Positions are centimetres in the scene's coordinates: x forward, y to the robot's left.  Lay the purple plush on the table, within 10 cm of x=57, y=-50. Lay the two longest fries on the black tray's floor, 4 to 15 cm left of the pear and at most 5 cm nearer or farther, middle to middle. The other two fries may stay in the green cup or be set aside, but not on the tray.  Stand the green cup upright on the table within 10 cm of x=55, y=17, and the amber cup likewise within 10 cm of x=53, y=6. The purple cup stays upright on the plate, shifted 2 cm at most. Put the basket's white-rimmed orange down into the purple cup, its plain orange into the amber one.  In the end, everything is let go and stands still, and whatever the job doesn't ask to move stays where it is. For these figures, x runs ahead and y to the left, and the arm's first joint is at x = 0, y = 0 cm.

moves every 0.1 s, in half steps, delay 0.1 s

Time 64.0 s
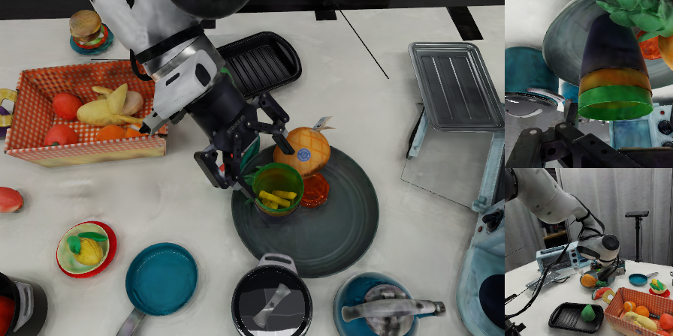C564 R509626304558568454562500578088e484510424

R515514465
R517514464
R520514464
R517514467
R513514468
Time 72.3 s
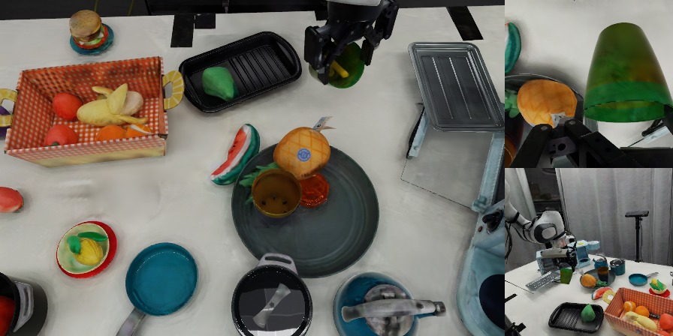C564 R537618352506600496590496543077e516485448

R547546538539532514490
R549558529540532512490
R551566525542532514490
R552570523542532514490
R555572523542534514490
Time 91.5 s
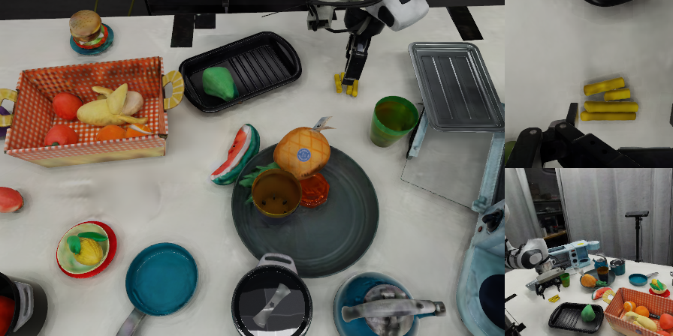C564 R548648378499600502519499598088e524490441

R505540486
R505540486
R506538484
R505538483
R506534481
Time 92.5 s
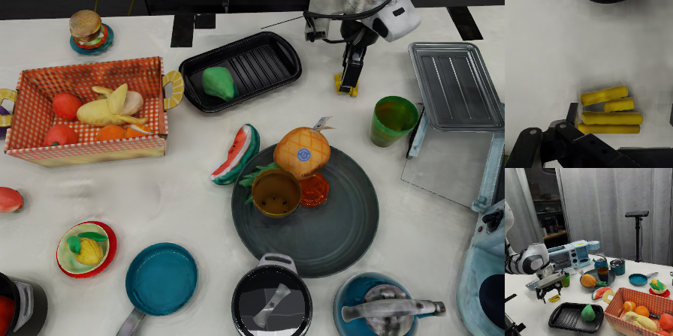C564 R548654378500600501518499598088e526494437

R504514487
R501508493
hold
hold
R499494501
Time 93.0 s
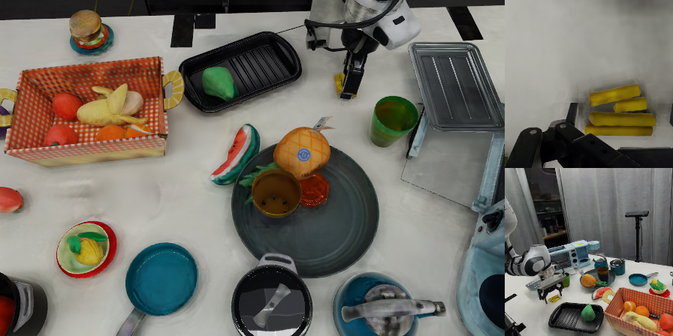C564 R549656376500600500518500598088e527496435

R499494501
R497496503
R497496503
R497496503
R497496503
R497496503
R497496503
R499496504
R500496503
R500496503
R499496504
R500498506
R500498506
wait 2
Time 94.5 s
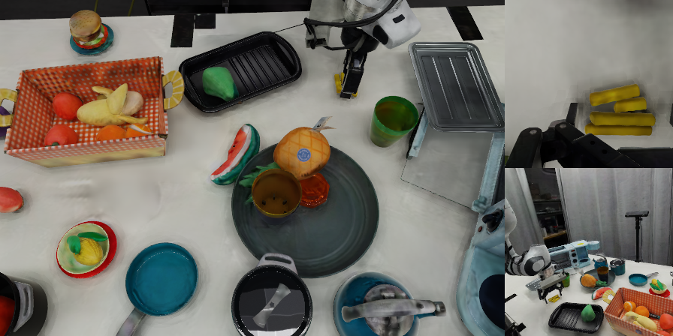C564 R549655376500600500518500598088e526496435

hold
hold
R500500500500500500460
R500500500500500500460
R500500500500500500460
R500500500500500500460
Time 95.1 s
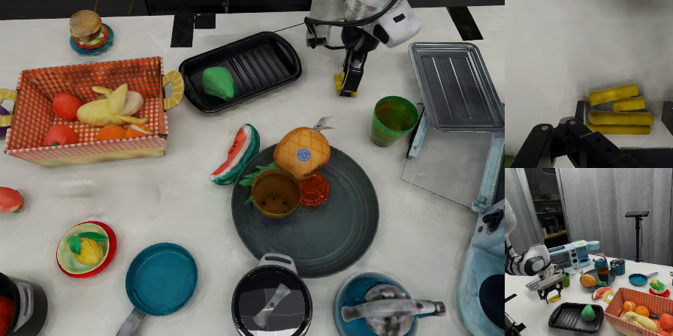C564 R549655376500600500518500598067e526495435

R500500500500500500460
R500502500500500500460
R500502500501500501460
R500502500500500500460
hold
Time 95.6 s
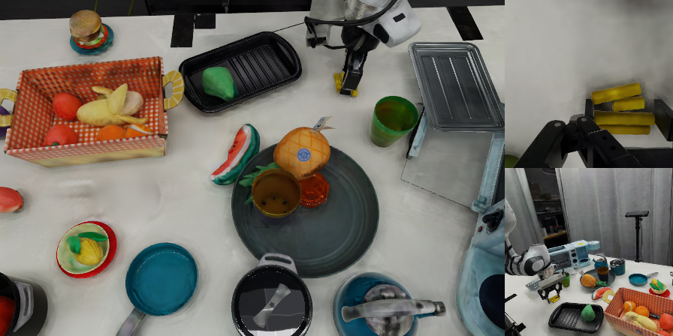C564 R549655376500600500518500598061e526494437

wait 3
R500480500
R500458500
R500428500
R497404503
R496420507
R496444510
R495472514
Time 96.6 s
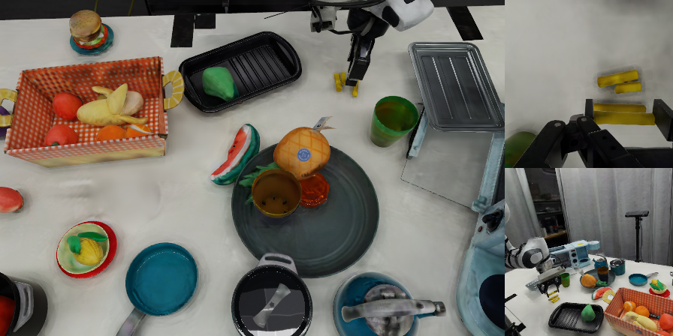C564 R549644375500600498518502598061e524490442

R496490513
R496498510
R499498507
R499496504
R500496503
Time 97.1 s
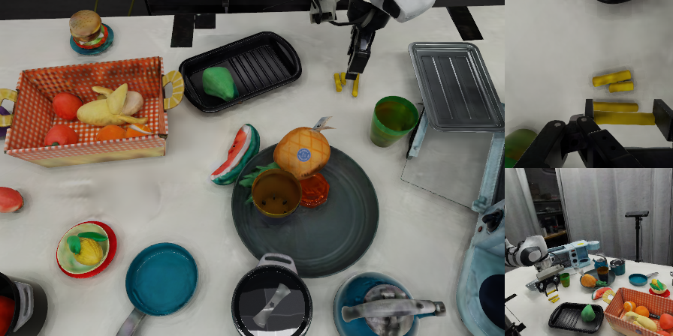C564 R549643376500600499518501598061e523488445

R500496500
R501496499
hold
hold
hold
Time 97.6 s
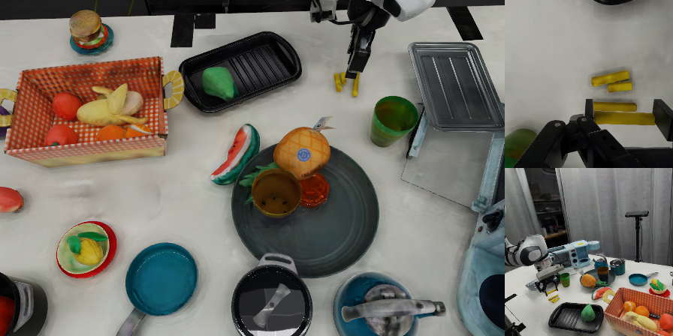C564 R549642376500600500518501598061e523488445

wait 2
R480498501501516499490
R459496500501532499490
R442494501501546499490
R431492502500552500490
R428490505500556500490
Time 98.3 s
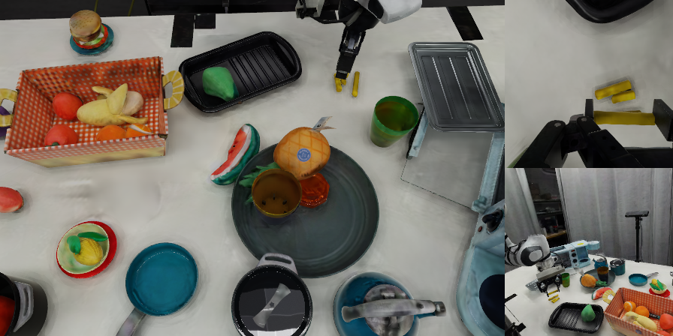C564 R542642376500600500535500594061e521487446

R429490506500556500490
R432490506500556500490
R432490506500556500490
R434490504500556500490
R432490506499556499490
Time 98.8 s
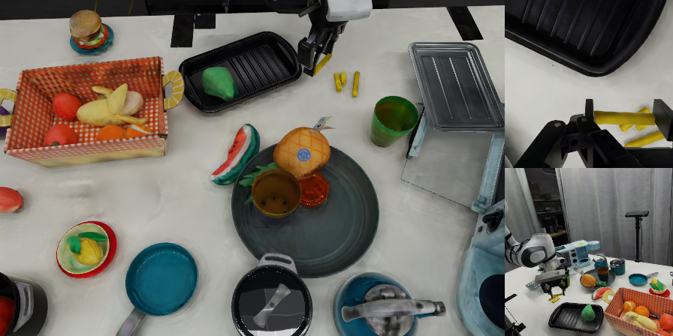C564 R529641376500600501565500576061e518486447

R435492506499556499490
R438494506499556499490
R442498504500556500490
R446502502499556501490
R445518501499540501490
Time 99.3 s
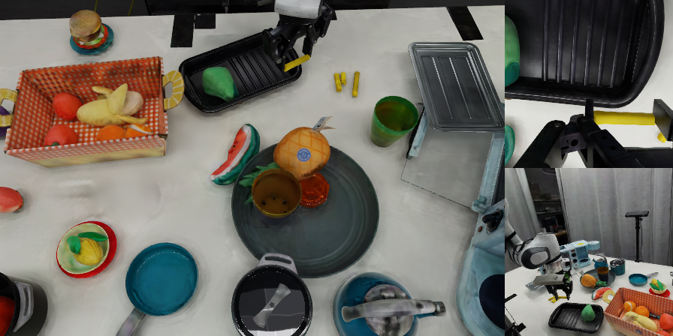C564 R517640377500600501587500549061e515485448

R442532501497524500490
R455532499497512500490
R462544495
R470552491
R475554488
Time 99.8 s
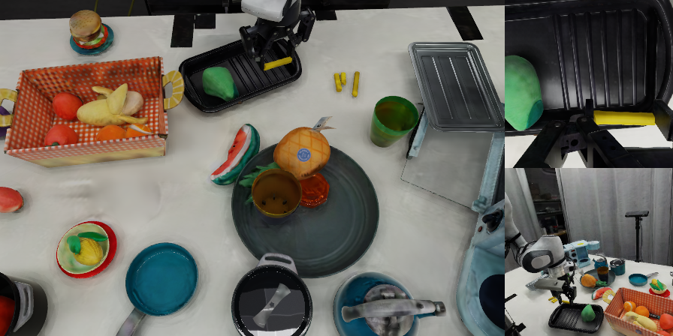C564 R510643378501600502592499538061e514486446

R480554487496496502490
R484542485496496502490
R488538481496496502490
R491534478494496500490
R492534476494496500490
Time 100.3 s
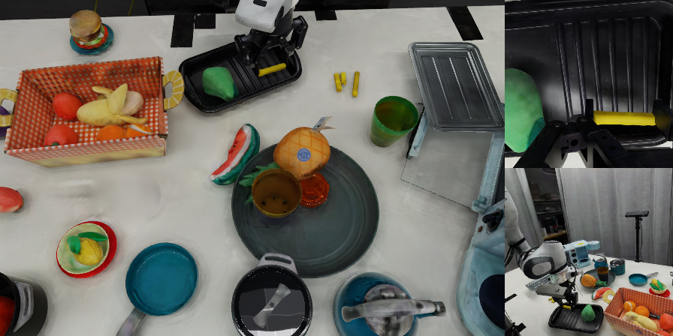C564 R508649380501600503592498539061e514489441

R491536478493496502490
R489536479494496503490
R491536481494498503490
R492530479
R493524478
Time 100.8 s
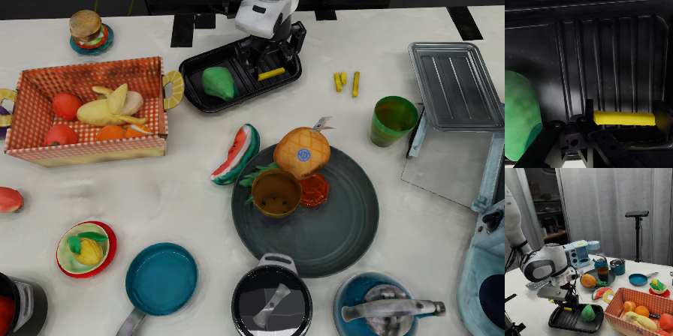C564 R507652379501600502592499539061e513491439

R493520478496496502490
R492516479494496500490
R493516480494496500490
R492516482
R492516485496498502514
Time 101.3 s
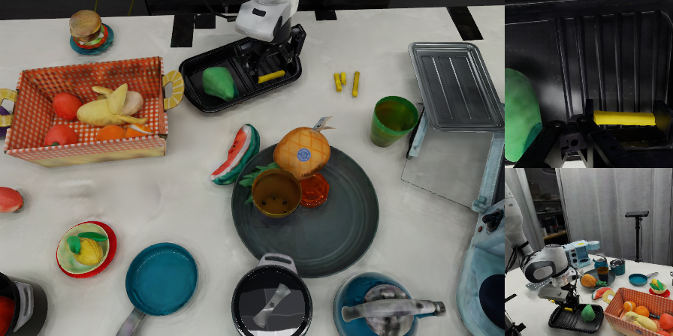C564 R507653378501600501592499539061e513492437

R495512490499498501511
R498508493499500501511
R500502497500500500505
hold
R501496501
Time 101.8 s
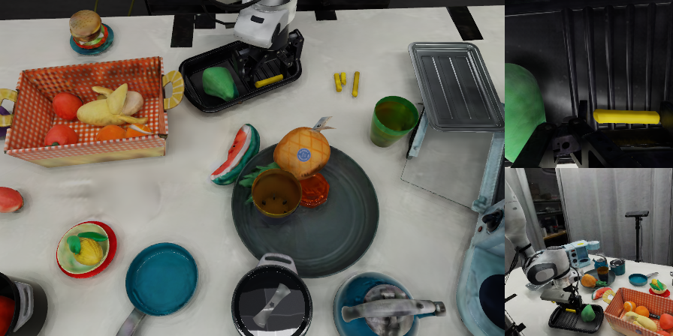C564 R506655377500600500592500540072e513493435

R503496503
R503496503
R503496503
R502496504
R500496503
R500496503
R500496503
R500496503
R500496503
R500496503
R500496503
R502496504
R502498504
R500498506
R500500506
R500500506
R502500504
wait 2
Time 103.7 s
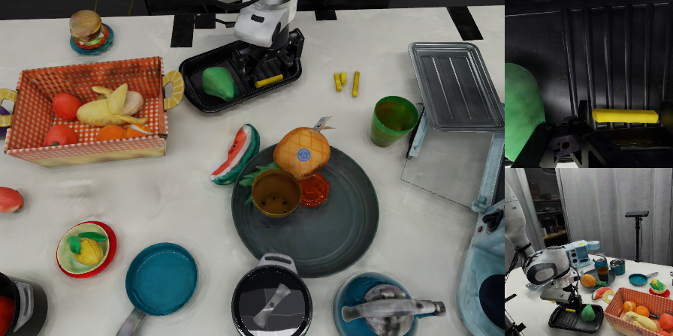C564 R507654377500600500592499540072e514493436

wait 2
R500474500
R500448500
R504422498
R507406498
R525410499499508501500
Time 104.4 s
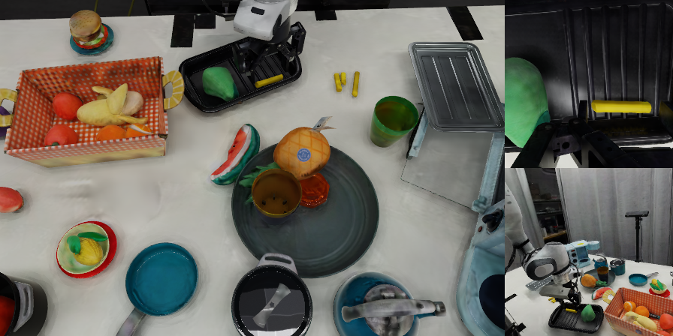C564 R507647376501600501592499540072e514489441

R541420500499518501500
R561446496499526504500
R572466493499532504500
R577484490500534506500
R576492485502536504500
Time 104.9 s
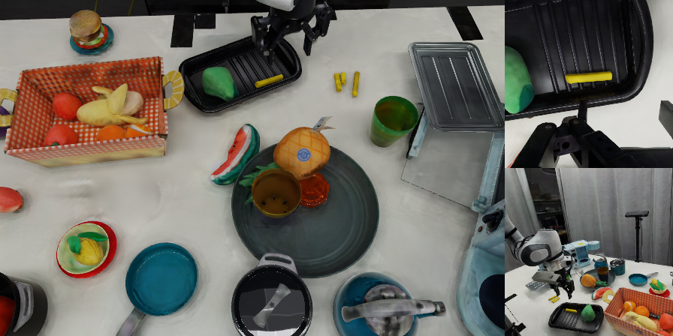C564 R520636375502600500597498526072e516483451

R573494480502536504468
R574492473500536506468
R575494468500536506471
R576496467500536506481
R574498467500534506490
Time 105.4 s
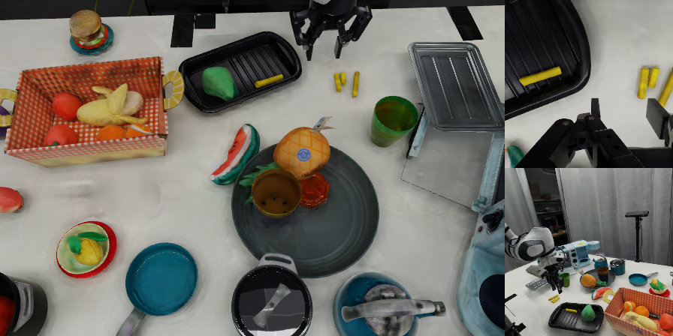C564 R536633374502600500600497504041e520483453

R562504468500530506500
R551508468500524506500
R531514472500516506500
R524514473500514506500
R520514475500514506500
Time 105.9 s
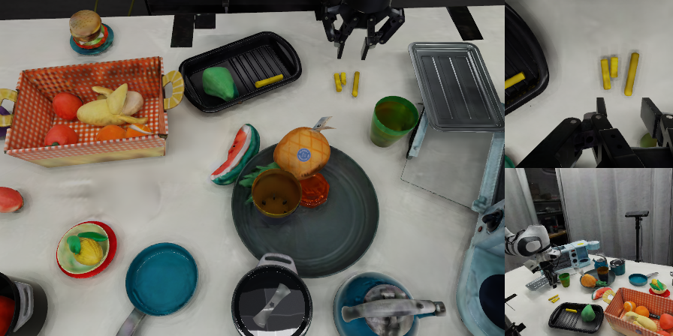C564 R546631372503600500599497490040e523484453

R520514475500512506500
R522514476500510506500
R522514476502510507500
R519514477502510507500
R519514477500510506500
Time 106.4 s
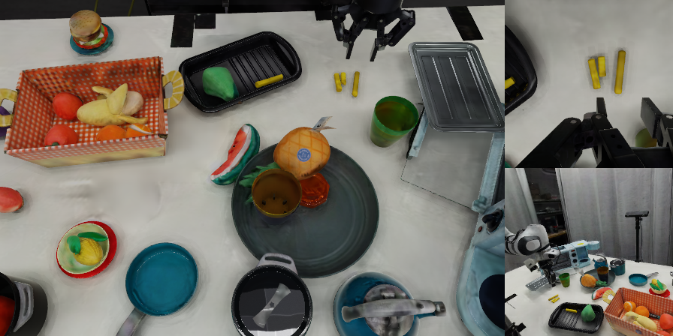C564 R550631372503600500598497483040e525484453

R515516475499508507500
R509516478499506507500
R505516480500502506500
R499516480500502506500
R496516480500502506500
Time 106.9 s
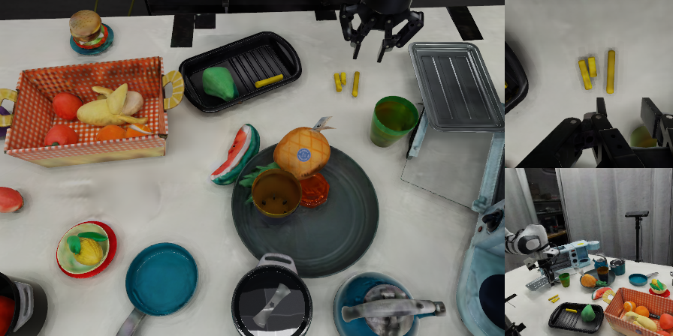C564 R553630371503600500598497480040e526485452

R496516480500502506500
R496516480500500506500
R496516483500500506500
R497512486
R497508492
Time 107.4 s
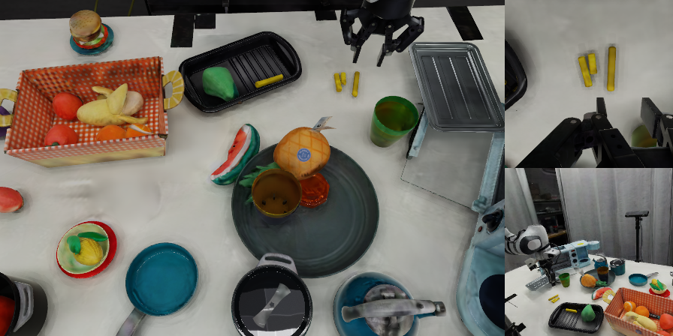C564 R552632369501600500598499480040e527486451

R498502496
hold
R500496503
R502494504
R500496506
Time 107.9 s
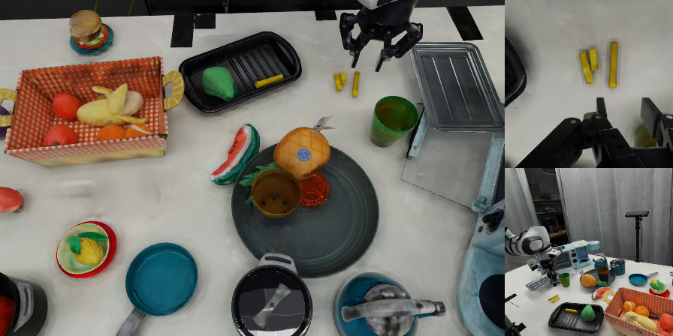C564 R552633368500600500598500480040e527487449

R499496504
R499496504
R499496504
R499496504
R499496504
R499496504
R499496504
R499498504
R499498504
R499500504
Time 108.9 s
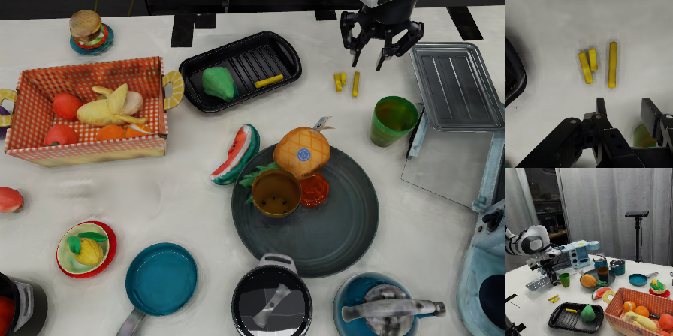C564 R552632368500600500598500480040e527486449

hold
hold
hold
hold
hold
R501522499500500500480
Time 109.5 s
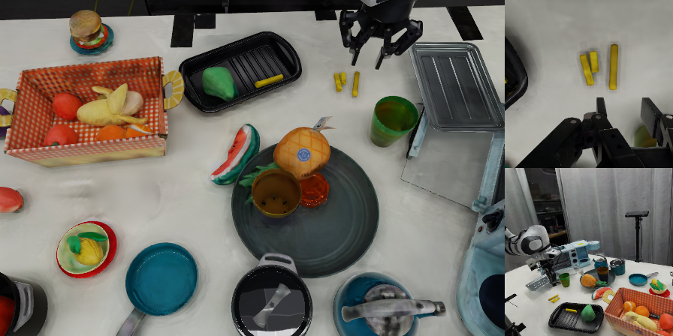C564 R552632369500600500598500480040e527486449

R500544500500502500480
R500566500500502500483
R500582494497502500492
R504572490
R505570486
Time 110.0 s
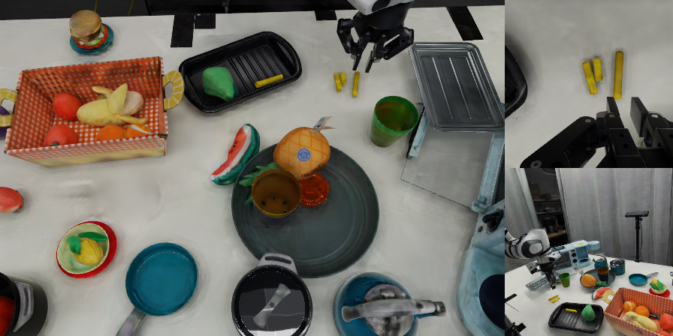C564 R551639371499600502598501480020e529488447

R506562484
R506558481
R508546480
R506542479
R507538477
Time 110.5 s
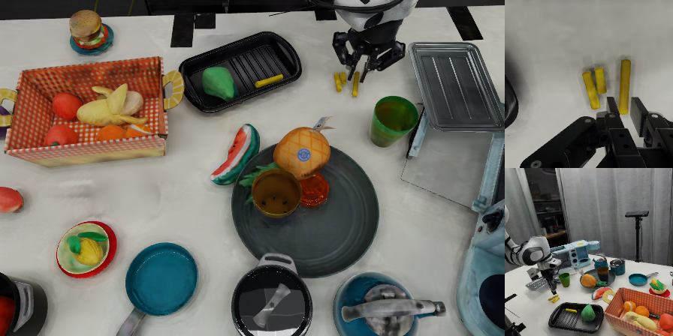C564 R551647372499600502598502479020e531492442

R507538477
R507538477
R506540476
R505540477
R505536477
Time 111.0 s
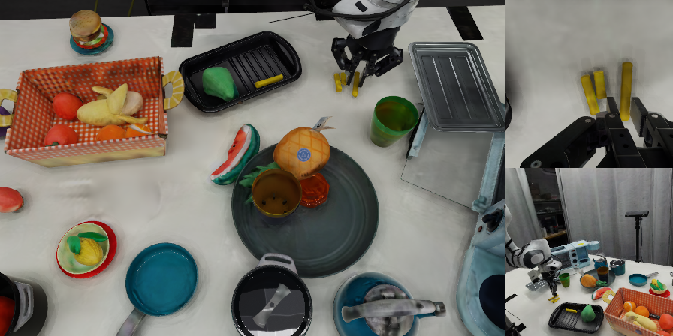C564 R551650372499600502598501479020e532494440

R505530477
R506524479
R506520479
R506518479
R505518483
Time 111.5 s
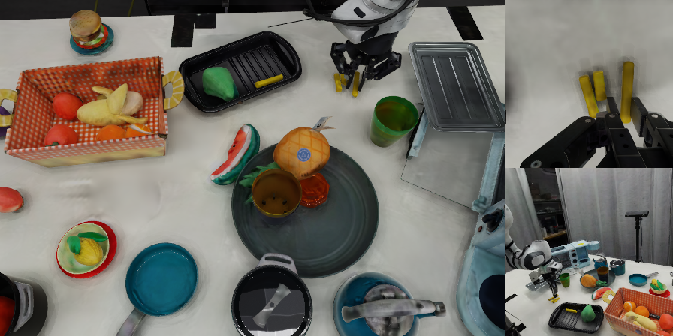C564 R552652371500600501598501479020e533496438

R504514487
R501508493
hold
hold
R500496503
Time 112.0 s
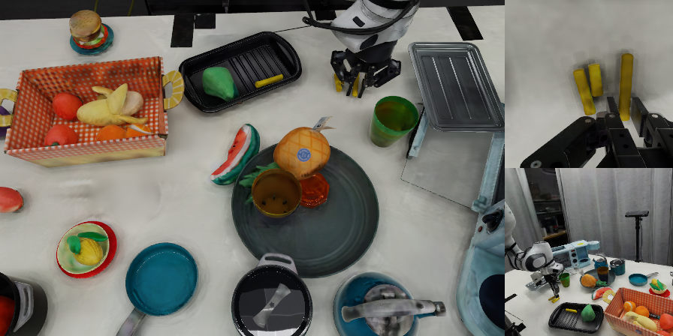C564 R552654369500600500598500479020e534498436

R500496503
R500496503
R500496503
R500496503
R500496503
R500496503
R500496503
R500496503
R500496503
R500496503
R500496503
R499496504
R499498504
R497500506
R497500506
R499500504
R500500503500502500480
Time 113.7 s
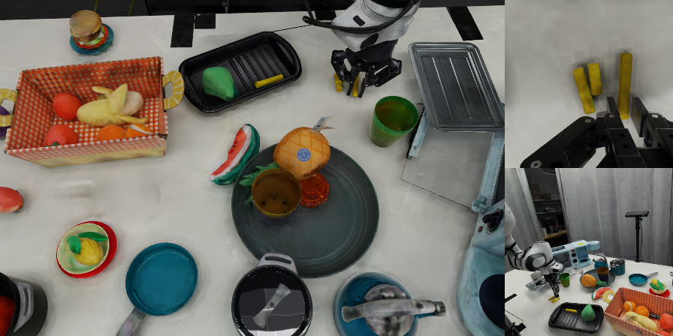C564 R552654369500600500598500479020e534497436

R499500501500502500480
R500500500500502500483
R500500500500502500491
R500500500500502500491
R500500500500502500491
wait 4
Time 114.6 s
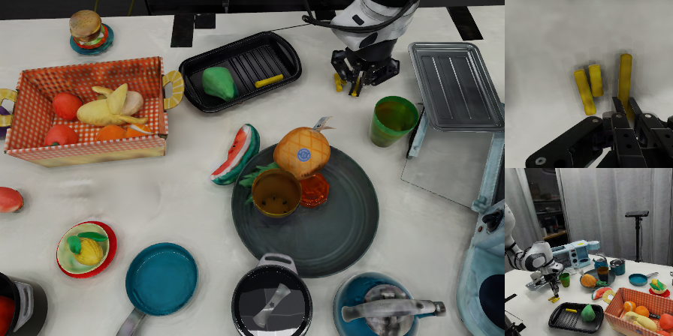C564 R552654369500600500598500478010e534497437

R500478500
R500456500
R500428500
R499406504
R496424507
R492450509
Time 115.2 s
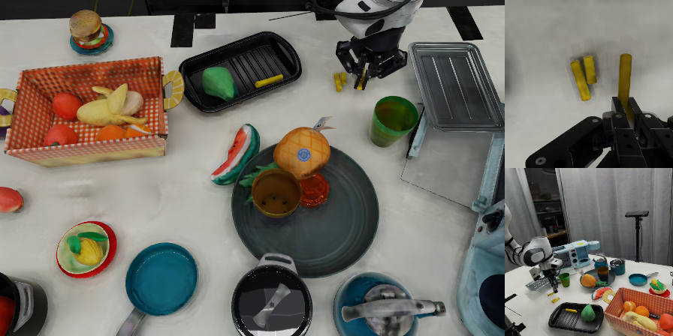C564 R554643368502600499597498477010e532493441

R489478509
R488496508503496506491
R487504505503496506491
R490504502503496506491
R493502499
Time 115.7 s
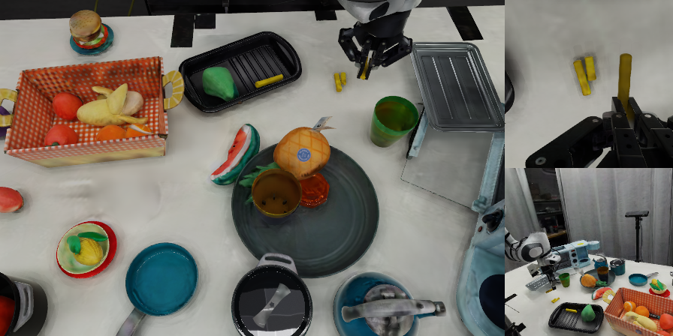C564 R553641369501600500597499478010e530490445

R496502499
hold
R501500496
R501500496
R503500494
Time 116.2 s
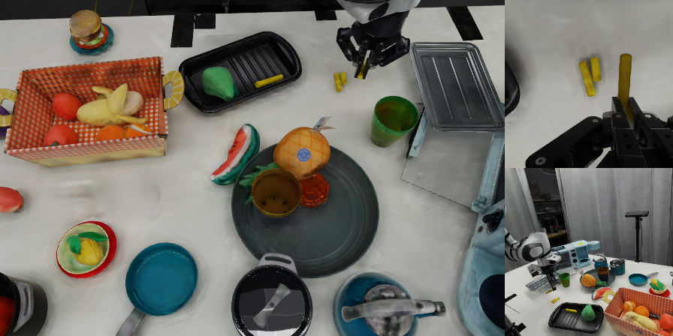C564 R552641370500600500598500479010e530490445

R503500494
R501500496
hold
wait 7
R473500500500512500491
R448500501500522500491
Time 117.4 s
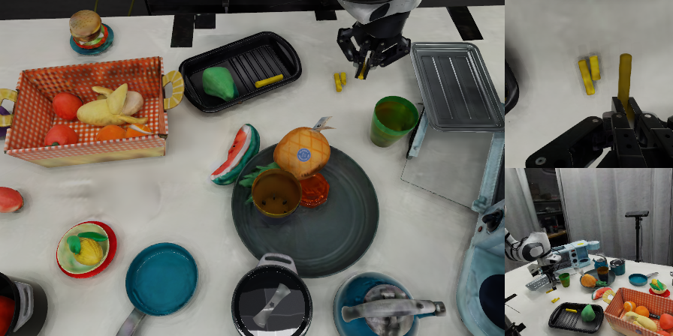C564 R552641369500600500597500478010e530490445

R422498505500532500491
R408496511499536499491
R404494515500538497491
R409490517498540496491
R413484518497540494491
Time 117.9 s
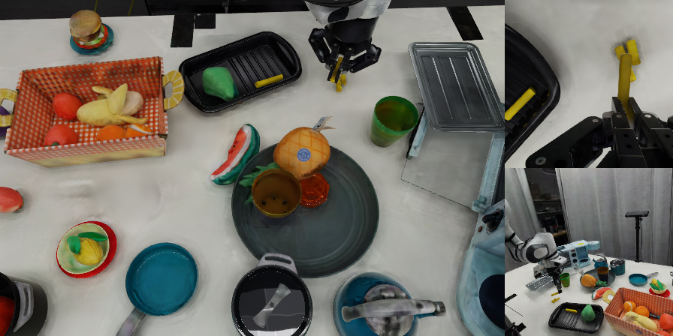C564 R535642368497600502591503458010e527489444

R416482518495540493491
R417480519495540493491
R416482521494540495491
R414482519494542495491
R416484518494542495491
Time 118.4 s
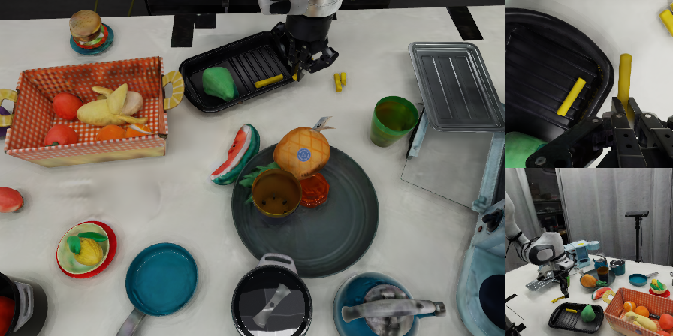C564 R517641369497600503578504438010e522488444

R417490516494542495491
R417494516494544495491
R423510516493532496491
R430520514493520496491
R450522511493510496491
